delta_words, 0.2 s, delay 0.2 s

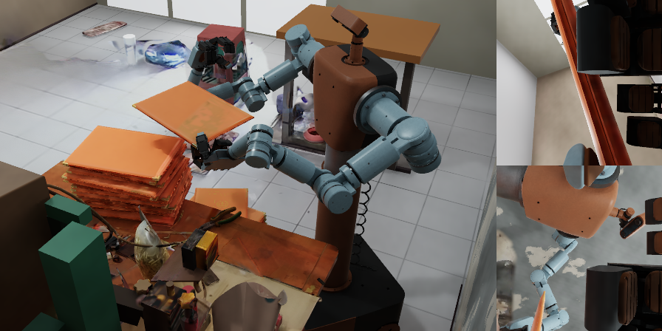R -74 841 1943, 68 28 -68, -2 93 36, 54, tips -74 -70 111, -84 -133 118, -63 -148 116, -14 -81 62, 5 -92 53. L -151 891 1459, -34 -60 73, -19 80 57, 27, tips -71 79 104, -74 120 110, -47 118 104, -12 81 59, 8 92 53. Camera 1221, 0 56 83, 100 0 0

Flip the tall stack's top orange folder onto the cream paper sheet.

R right 0 tipaway 0 open 1t500500500l500500500 L right 52 up 31 away 36 tipnear 1 cw 12 tipright 1 close 27t500500500i500501500m500500500r500500500
